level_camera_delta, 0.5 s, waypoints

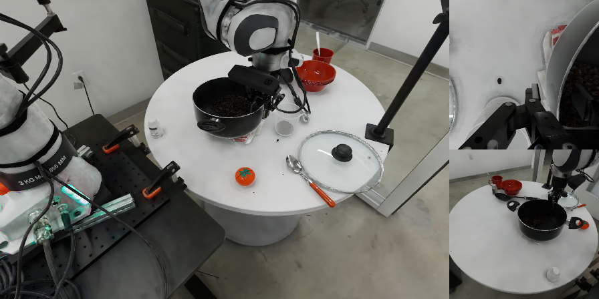R 89 504 587, -7 100 -4, -81 -3 59, 40. Camera 604, -3 76 65, 100 4 0

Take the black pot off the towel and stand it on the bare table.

R502506501500501500460
